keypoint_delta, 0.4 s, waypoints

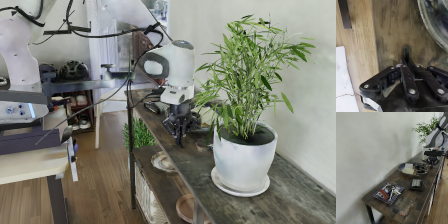R 46 536 997, -1 100 2, 96 0 29, 9. Camera 553, 0 39 92, 100 -1 0

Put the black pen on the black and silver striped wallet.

R504420522504499493480501499
